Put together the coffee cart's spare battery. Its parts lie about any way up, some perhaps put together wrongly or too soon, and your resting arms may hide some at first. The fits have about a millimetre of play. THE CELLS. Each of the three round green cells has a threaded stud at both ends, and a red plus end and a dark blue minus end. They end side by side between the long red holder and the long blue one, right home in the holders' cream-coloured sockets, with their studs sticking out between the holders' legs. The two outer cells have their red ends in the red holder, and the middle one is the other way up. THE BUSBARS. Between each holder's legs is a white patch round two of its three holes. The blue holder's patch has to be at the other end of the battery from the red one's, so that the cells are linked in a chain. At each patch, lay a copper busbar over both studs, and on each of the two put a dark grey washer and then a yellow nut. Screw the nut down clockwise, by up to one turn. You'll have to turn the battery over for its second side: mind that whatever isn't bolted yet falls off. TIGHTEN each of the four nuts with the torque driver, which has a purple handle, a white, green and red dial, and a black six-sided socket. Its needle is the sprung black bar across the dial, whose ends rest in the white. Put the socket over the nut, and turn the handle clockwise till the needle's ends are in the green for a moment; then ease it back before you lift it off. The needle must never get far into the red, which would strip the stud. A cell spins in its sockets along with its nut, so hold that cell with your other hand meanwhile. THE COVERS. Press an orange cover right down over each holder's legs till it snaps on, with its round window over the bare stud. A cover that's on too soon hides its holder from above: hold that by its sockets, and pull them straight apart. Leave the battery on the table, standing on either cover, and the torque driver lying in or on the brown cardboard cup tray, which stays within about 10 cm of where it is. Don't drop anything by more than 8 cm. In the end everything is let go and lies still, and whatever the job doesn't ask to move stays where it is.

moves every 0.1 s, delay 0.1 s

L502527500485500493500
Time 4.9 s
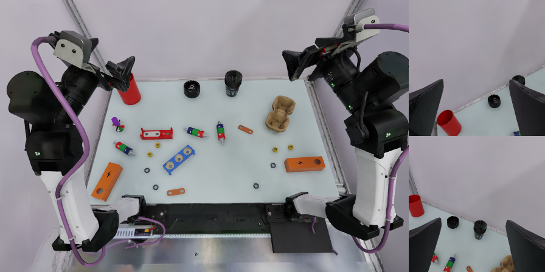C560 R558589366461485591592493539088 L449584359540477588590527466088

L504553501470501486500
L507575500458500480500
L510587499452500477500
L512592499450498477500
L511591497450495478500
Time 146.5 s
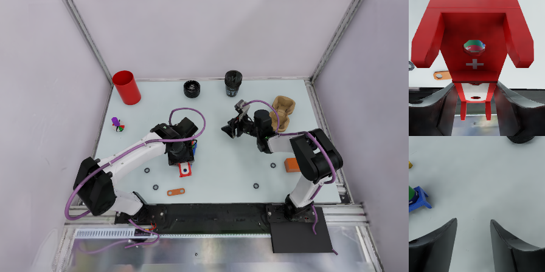C560 R521716392422527556561515578046 L477714344506597524599491513046

L481519484492500509490
L481519484492500510490
L481519484491500510490
L481519484491500510490
L481518484492500510490
L481518484492500510490
L481518484492500510490
L481519483491500510490
L480520481491500510490
L480520482491500510490
L480520482491500510490
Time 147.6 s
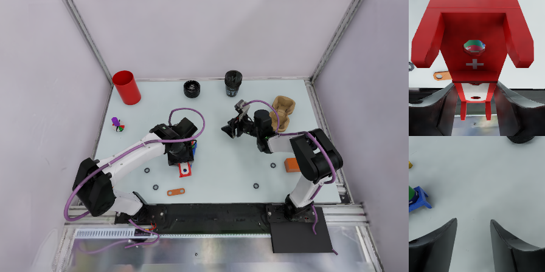C560 R521716392422527556561515578046 L477714344506597524599490513046

L480520482491500510490
L480519482491500510490
L480519482491500510490
L480520482491500510490
L480520482491500510490
L480520482491500510490
L480520482491500511490
L479520482491500511490
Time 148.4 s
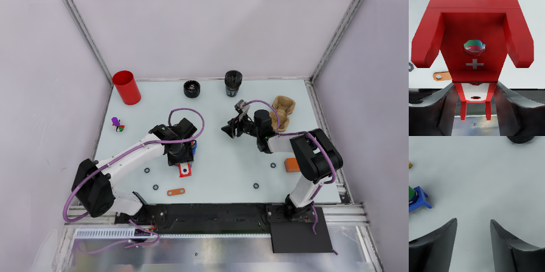C560 R521716392422527556561515578046 L477714344507597525599490513046

L479520481491500510490
L479520481491500510490
L479520481491500511490
L479520482490500511490
L479519482491500510490
L480519482491500510490
L480519482491500510490
L479519482491500511490
L480519483491500511490
L480514483490500511490
L480510483490499512490
L483505485490499512490
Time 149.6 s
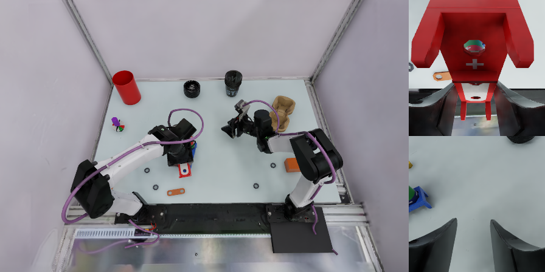C560 R521716392422527556561515578046 L476714343507597525599489513046

L485501487490500511490
L487497489492500510490
L488495490493499509490
L491491492494500507490
L495487495496500506490
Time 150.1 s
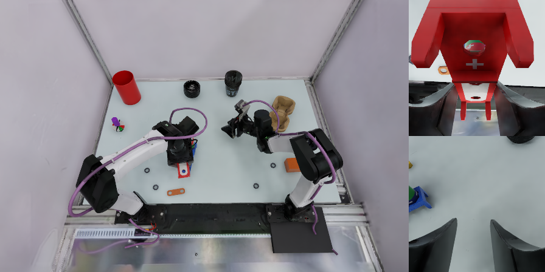C560 R521716392422527556561515578046 L476714342502598519599496513046

L499483500498500504490
L504480505501500501490
L505482505
L503486503
L500490501
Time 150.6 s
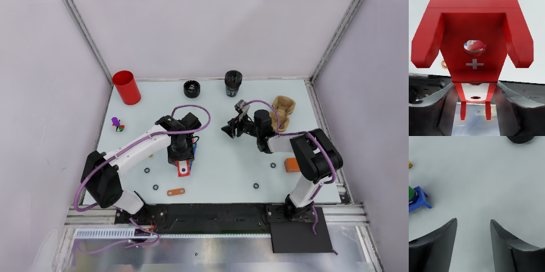C560 R521716392422527556561515578046 L476711343498599515599500513046

L500491501
L501491502
L501491502
L502492502
L501494501
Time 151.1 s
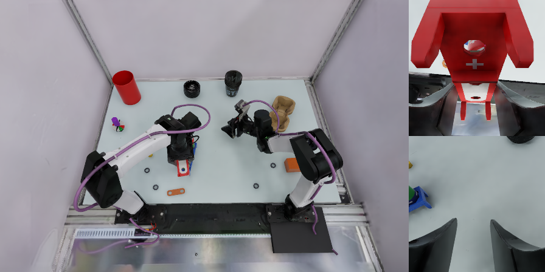C560 R521716392422527556561515578046 L476709343497599515599501513046

L500497500
L500498500
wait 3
L502498498
L504498497
L504499497
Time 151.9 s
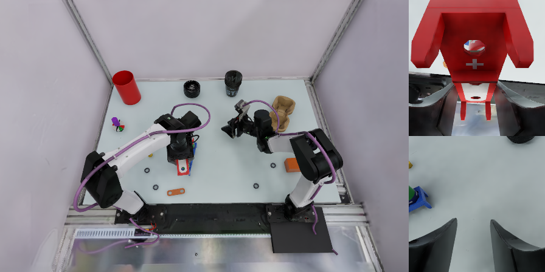C560 R521716392422527556561515578046 L475708343497599516599501513046

L503499498
L502502499
L502505499
L501507499
L501507500
L501507499
L501507499
L501507499
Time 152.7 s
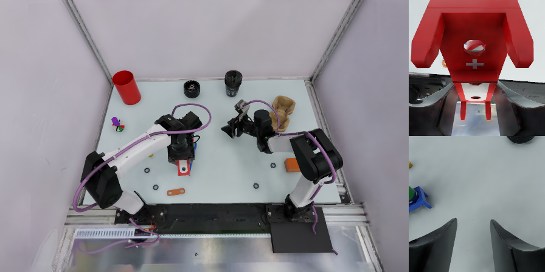C560 R521716392422527556561515578046 L476708343498599516599500512046

L500507499
L500507498
L500506498
L501504499
L501502500
hold
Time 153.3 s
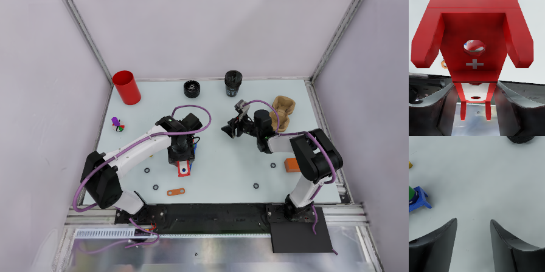C560 R521716392422527556561515578046 L476710342497599516599500513046

hold
hold
L500502500
L500504500
L500506500
L500507500
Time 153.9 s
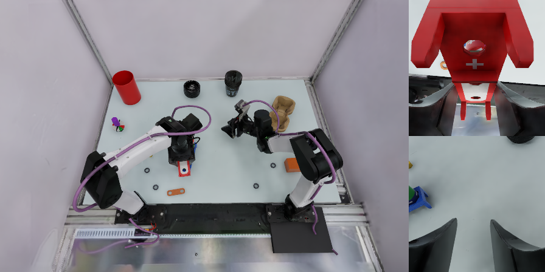C560 R521716392422527556561515578046 L476711342498599516599500514046

L501507500
L501507500
L501505501
L500503501
hold
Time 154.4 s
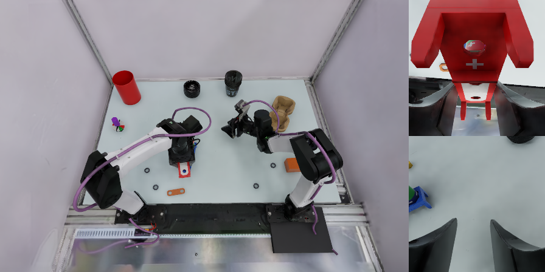C560 R521716392422527556561515578046 L476713342498599516599500513046

hold
hold
L500504500
L501507501
L501510501
L500512500
